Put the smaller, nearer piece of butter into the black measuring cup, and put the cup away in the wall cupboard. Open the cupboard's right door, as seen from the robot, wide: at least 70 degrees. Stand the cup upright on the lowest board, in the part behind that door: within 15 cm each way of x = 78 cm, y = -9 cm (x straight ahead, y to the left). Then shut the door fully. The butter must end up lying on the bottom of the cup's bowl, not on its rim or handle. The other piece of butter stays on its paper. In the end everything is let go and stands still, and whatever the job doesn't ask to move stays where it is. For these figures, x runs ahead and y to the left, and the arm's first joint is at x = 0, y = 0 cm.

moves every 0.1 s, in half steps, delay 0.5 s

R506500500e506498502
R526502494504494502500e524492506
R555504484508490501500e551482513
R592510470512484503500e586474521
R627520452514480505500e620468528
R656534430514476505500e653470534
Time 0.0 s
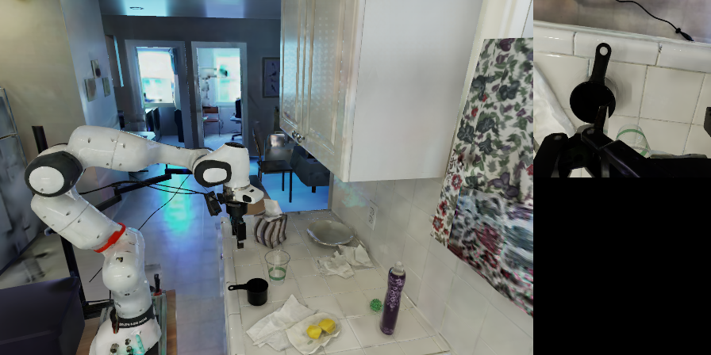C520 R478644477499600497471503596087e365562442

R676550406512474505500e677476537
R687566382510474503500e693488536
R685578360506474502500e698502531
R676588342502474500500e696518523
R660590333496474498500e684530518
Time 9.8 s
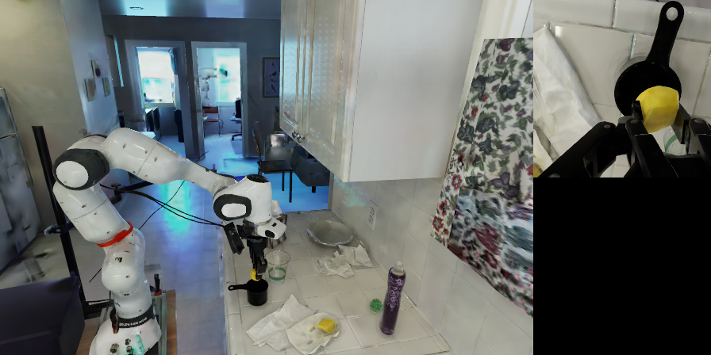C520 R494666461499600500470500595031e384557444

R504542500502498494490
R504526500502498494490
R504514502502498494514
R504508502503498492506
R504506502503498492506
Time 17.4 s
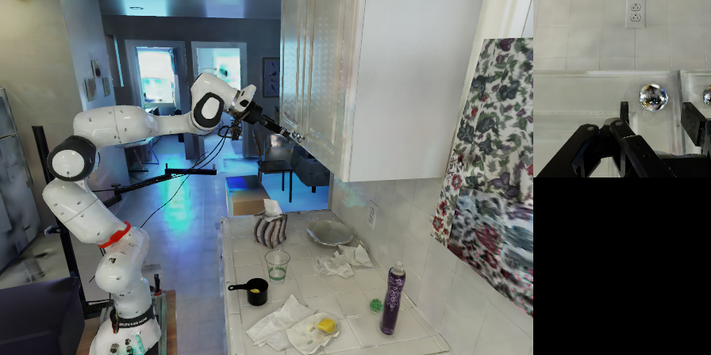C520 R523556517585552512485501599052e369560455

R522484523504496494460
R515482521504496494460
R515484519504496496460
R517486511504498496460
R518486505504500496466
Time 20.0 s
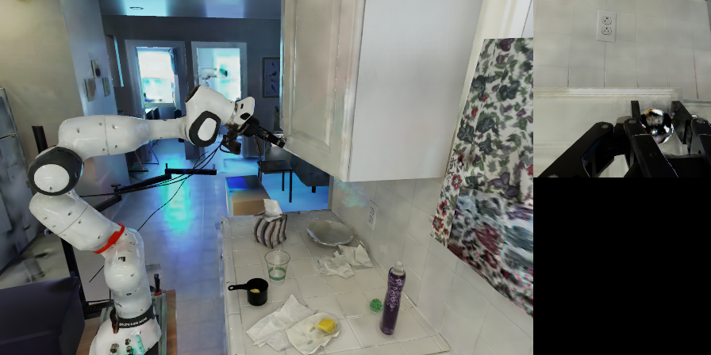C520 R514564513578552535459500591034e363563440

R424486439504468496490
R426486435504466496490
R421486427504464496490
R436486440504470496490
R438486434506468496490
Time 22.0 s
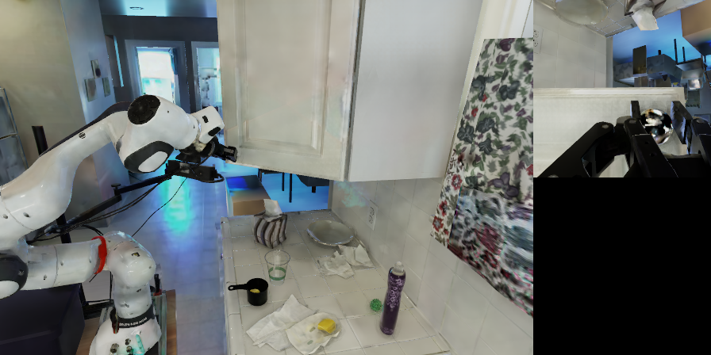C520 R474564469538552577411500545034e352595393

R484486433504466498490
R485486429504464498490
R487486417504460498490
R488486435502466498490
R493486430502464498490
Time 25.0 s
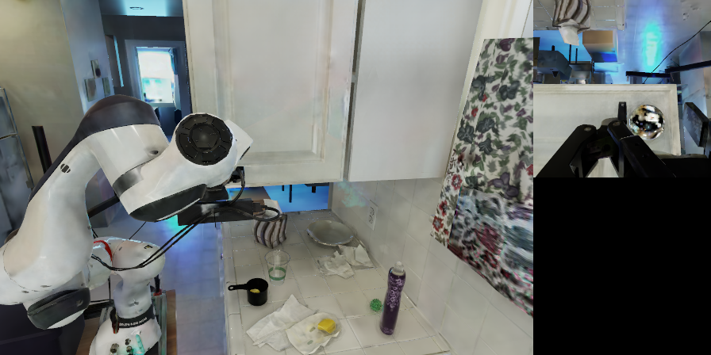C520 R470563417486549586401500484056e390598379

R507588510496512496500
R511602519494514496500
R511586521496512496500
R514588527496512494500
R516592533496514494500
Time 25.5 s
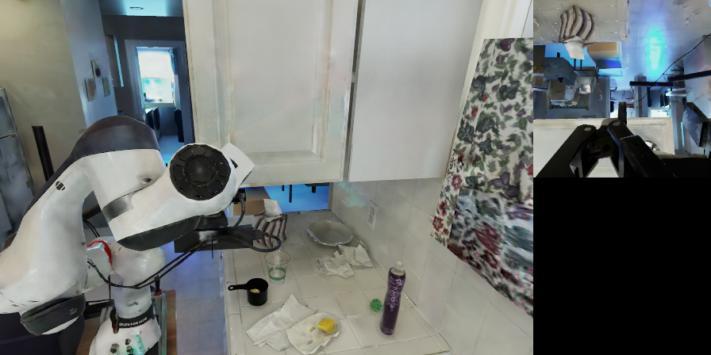C520 R471573409488551585401498487056e388600378

R520602537496514494500
R516584533496512494500
R519584539495512492500
R523584545495514492500
R527592548495514492500
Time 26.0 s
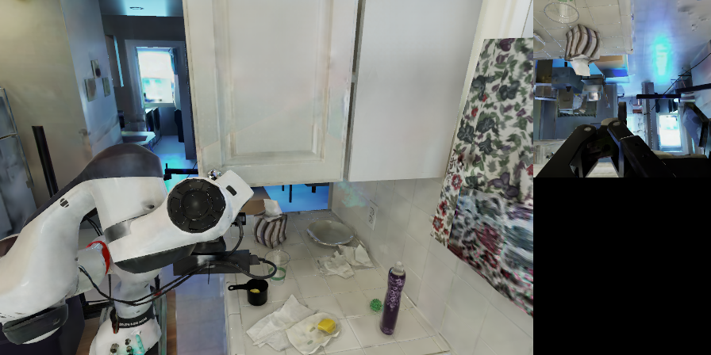C520 R472585410491553584400497492056e380604377

R521576543495512492500
R523574547495512492500
R527574552495512490500
R532582558495512490500
R525566550497510490500e466524502
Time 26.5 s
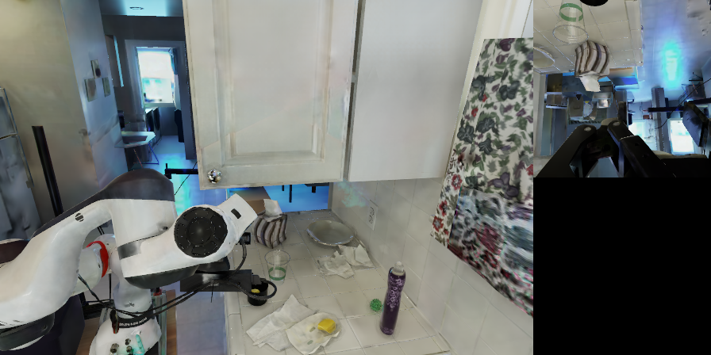C520 R475600414495556583400496497055e373608377

R528566554497510490480e470522502
R532566556495512490480
R536574562493514492483
R529560552493510492492
R532562556493510492500
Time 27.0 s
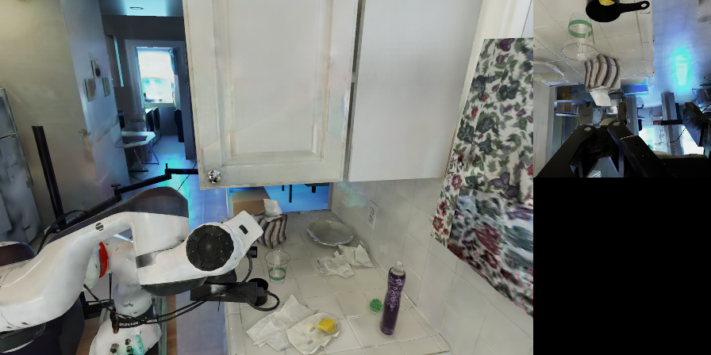C520 R479614421499558582400495502055e368610377

R536564556493512492500
R540572562493514492500
R531558552494512494500
R532558556494512494500
R536558558492512495500
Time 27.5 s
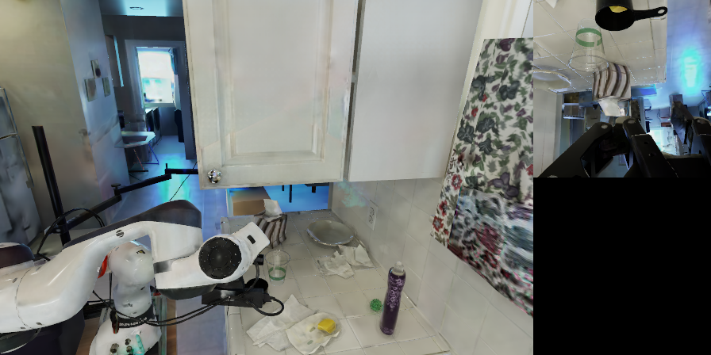C520 R484625430503558581400496506035e366611377

R542566565492514495500e510492499
R536554558494512494500e510494499
R536556560492510497500
R536556556492510497500
R538554556492510495500
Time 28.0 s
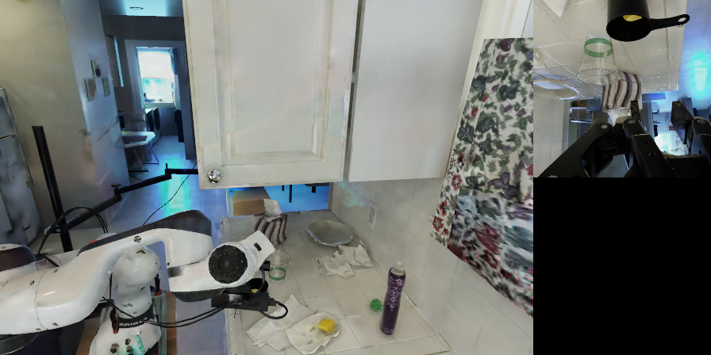C520 R489636438506560580401497510035e367611377

R534548554494510494500
R527534544496510494500
R523526539496508494500
R520520533496508494500
R520518531496508494500
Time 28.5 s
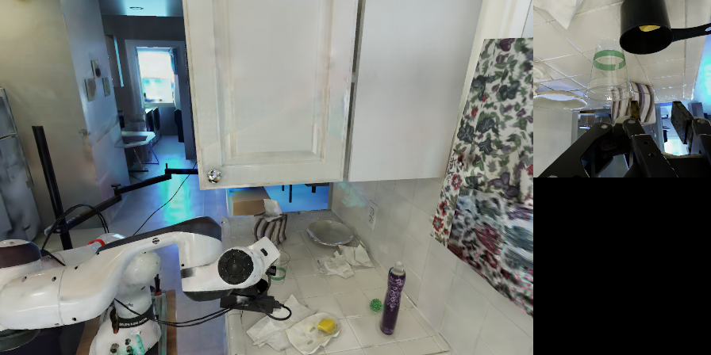C520 R495647447510562578401497515035e369609377

R518514531498508494500
R518512531498508494500
R516512529498506494500
R516512529498506494500
R516510529498506494500
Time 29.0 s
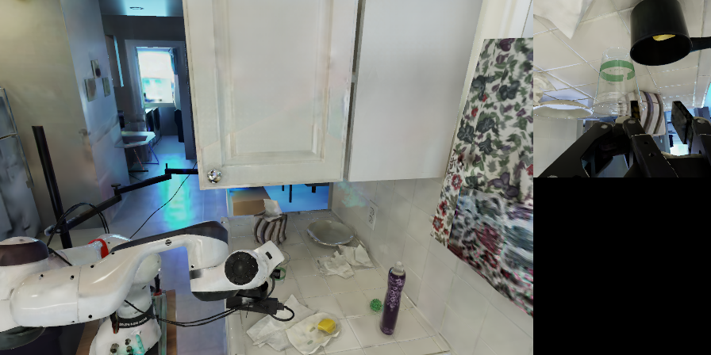C520 R498654452511563577401497517035e373607377

R514504527498506494500
R512500523498506494500
R509496519498504494500
R509496517498504494500
R509494517498504494500
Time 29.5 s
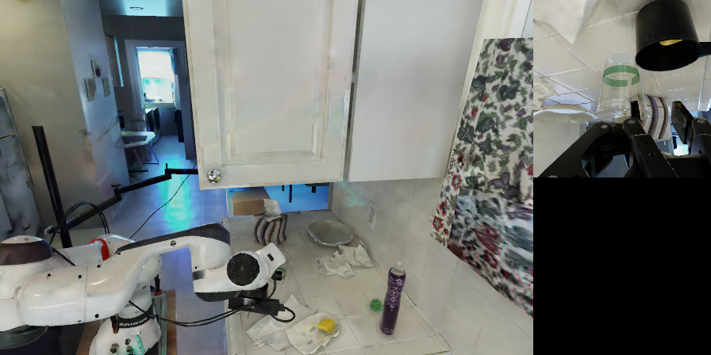C520 R500657454512564576402497518035e375606377

R509494517500504494500
R505494520500504494500
R503492516
R499490510
R498488504
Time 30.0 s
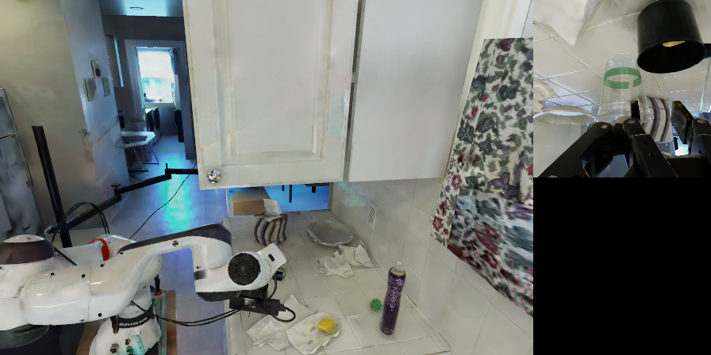C520 R500659455513564575402497519035e376606377

R498490500
R498494498
R498498498
R496502496
R496504496
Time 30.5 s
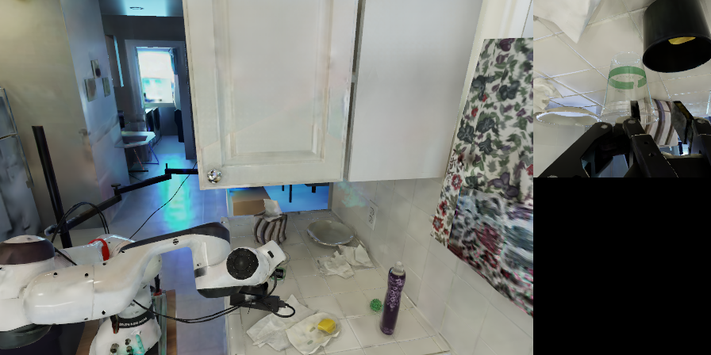C520 R502659457516565574402500521035e376606376

R496504496
R496504498
R498504498
hold
hold
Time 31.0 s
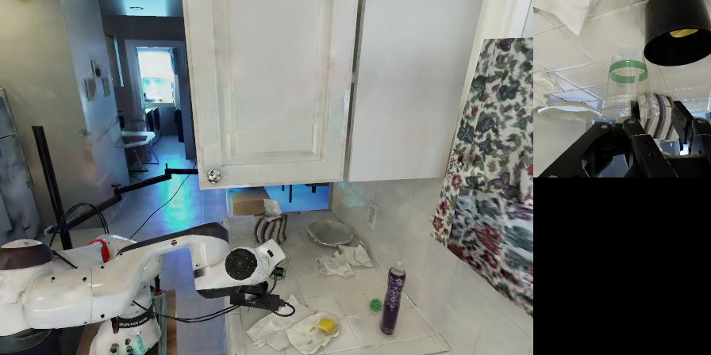C520 R502657457517564575402500521035e376608376

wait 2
R503528508
R505552516
R509574521
R516584527
R518578523
R517572515
R514558505
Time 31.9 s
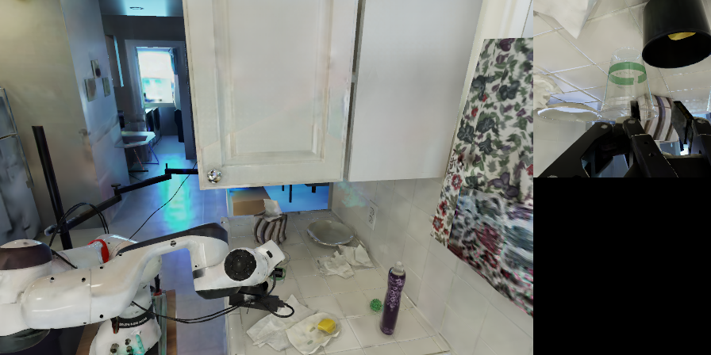C520 R501659457516564575402500521035e376608376

R514550499
R512532495
R512520495
R514512495496500496464
R514510495496500496464
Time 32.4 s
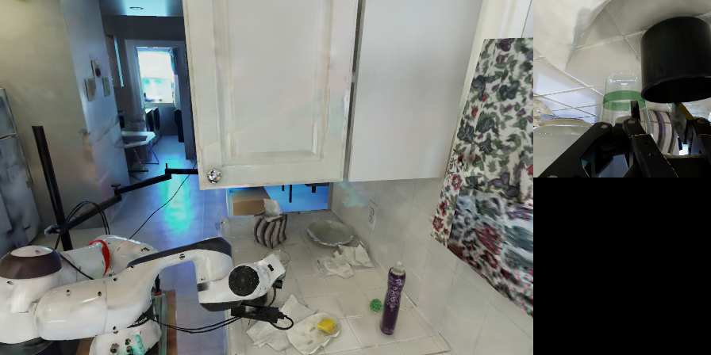C520 R501671461515564576402498521035e380610374

R514510495496500496467
R512508495498500496476
R508506495498500498486
R504504496500500500493e504486504
R502504496500500500493
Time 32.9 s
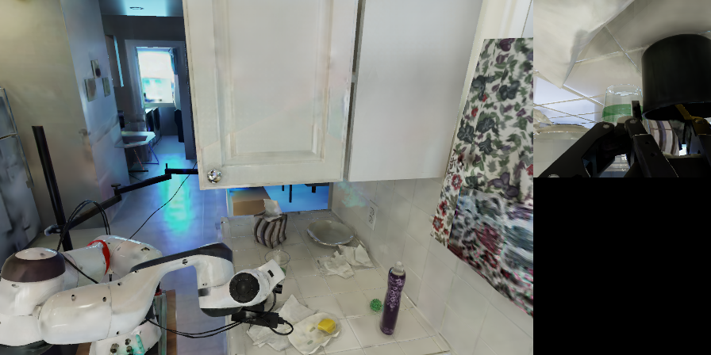C520 R501676462515563576402498521028e381611374

R502504496500500500493
R502504496
R502504496
R500504496
R500504496
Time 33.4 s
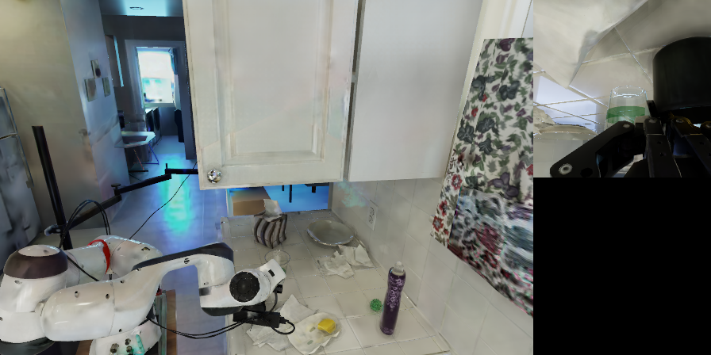C520 R503677461516564575402500521006e382610374

R500466496
R500430496
R500380498
R492344499
R485330511500508506493
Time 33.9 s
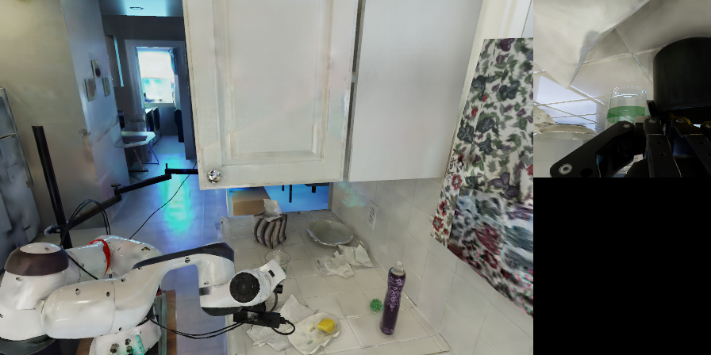C520 R503677461516564575402500521006e382608375

R477330524501516508493
R469374550501528508493
R462414571503538508493e435450542
R462456569503536508493e440456540
R461476577503540508493
R465482580502546506493
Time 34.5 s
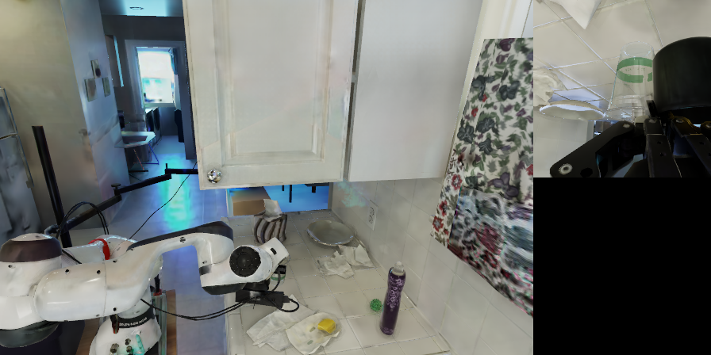C520 R506656462519564575403504522006e380604377

R468482570502540506493
R467482574502544506493
R469482574502546506493
R474482562502542504493
R476474564502546504493
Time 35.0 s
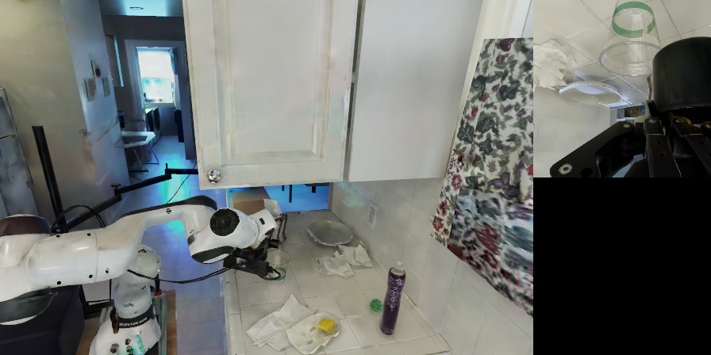C520 R503642472531564570408502538006e373596382

R484462565502552504493
R499424552502558504493
R512398537502560504493
R533372508502554504493
R545352485502550502493
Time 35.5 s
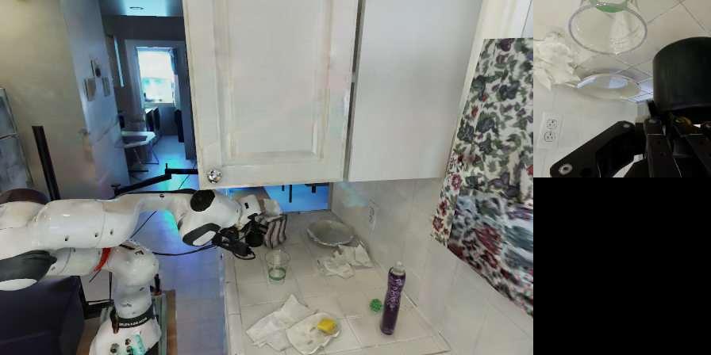C520 R500637489548564560421502561006e368584395

R550344469502544504493
R550340463502542506493
R548338463502540506493
R546340467503540508493
R544342469503540508493
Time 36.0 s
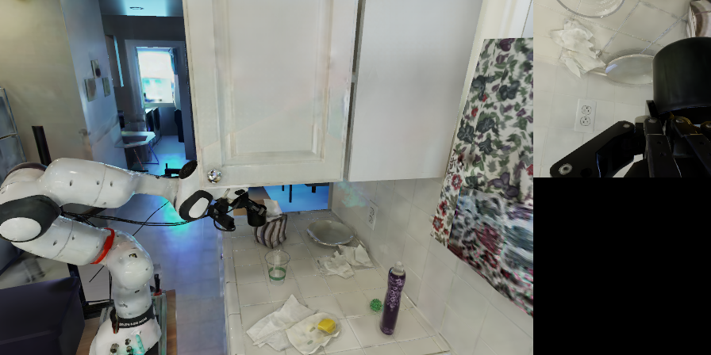C520 R502622498564563543443502582006e361572414

R546344471503540508493e521468583
R546344471500540506493e532466586
R548344473500540506493
R546344475503540508493
R548342475503540508493
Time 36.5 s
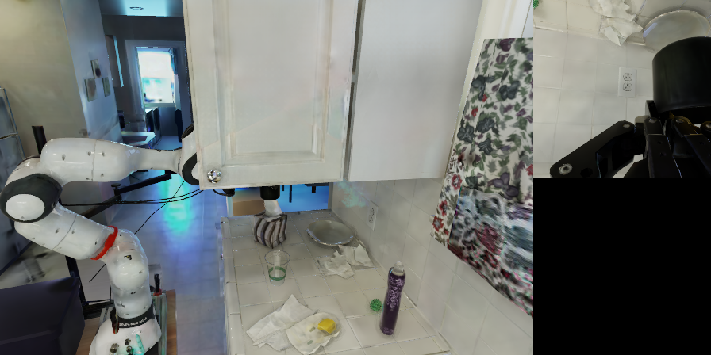C520 R511596493572562530460502592006e359568425

R543358477502538506493
R537374478500534506493
R521416485500526504493
R507450490500520504493
R493476492500516504493
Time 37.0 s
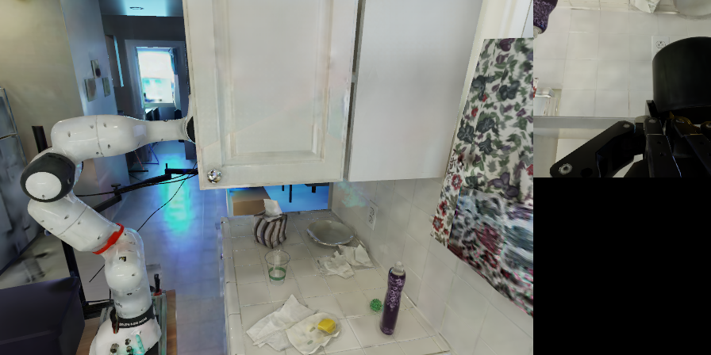C520 R521567487577562515479501598006e365562437

R483488491500514504493
R477490491500512504493
R475490492500510504493
R478492493500508502493
R482496495
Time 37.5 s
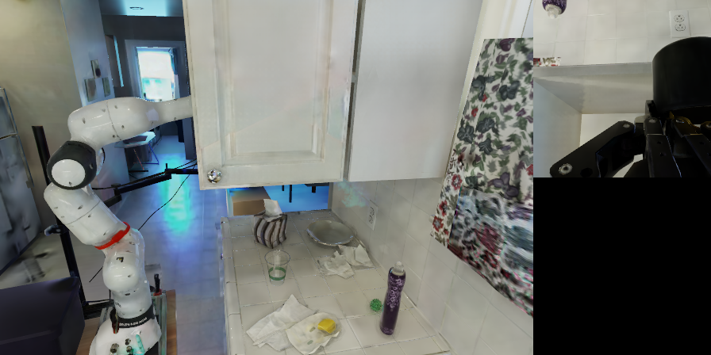C520 R530548485578563506492500600006e376558445

R488500495
R492502495
R496504496
R498506498
R498506500
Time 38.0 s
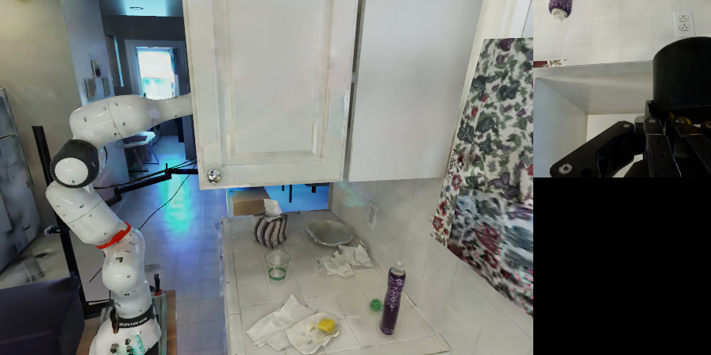C520 R529546484577564502497500600006e377558446

R498506500
R498504500
hold
hold
hold
hold
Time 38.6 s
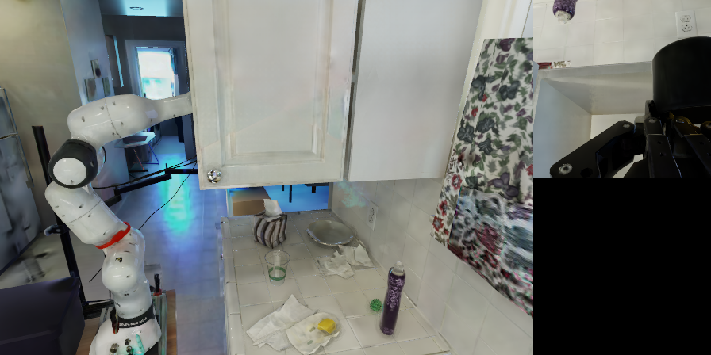C520 R528546483577564501498500600006e376558446

hold
R504498502
R504500502
R535500508
R563502512
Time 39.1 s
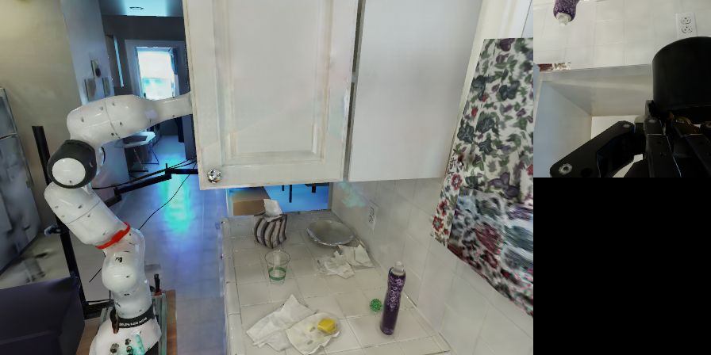C520 R527546483576565501498500600006e376558446

R565502512
R587500514
R601496517
R611492519
R620492520
R624492522
R620492520
R593490516
R583492515
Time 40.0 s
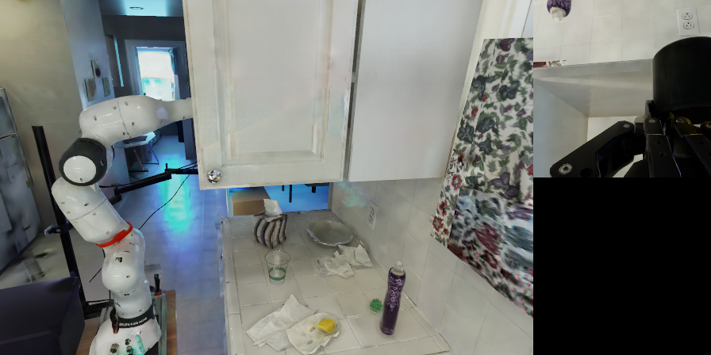C520 R535549485576565501498500600006e382557448

R571492513
R565494512
R559496512
R555498510
R547498509
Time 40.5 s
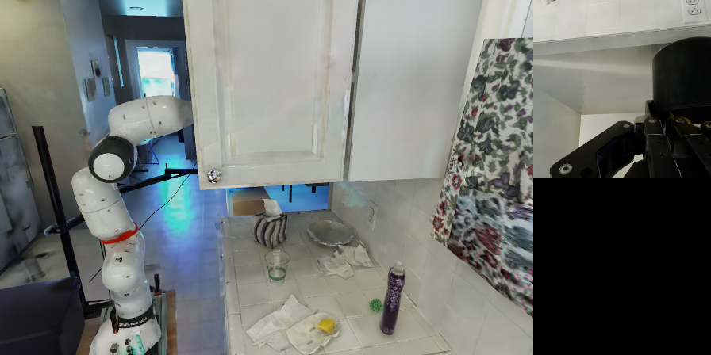C520 R553550487576565501499500600006e398557452

R539502508
R531506508
R524510506
R522512507
R518512505
